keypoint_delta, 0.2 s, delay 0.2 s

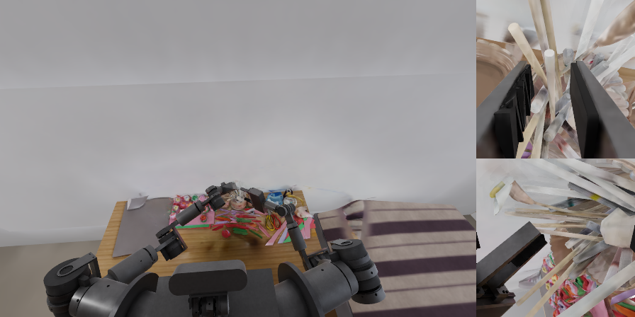R 39 1133 678, -71 37 60, 29 93 -24, 91. L -61 1139 709, 30 82 49, 89 -42 15, 21. Camera 1285, 0 75 66, 100 0 0

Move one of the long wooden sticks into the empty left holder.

R500500500501504499499496501 L501505503482508498517491504
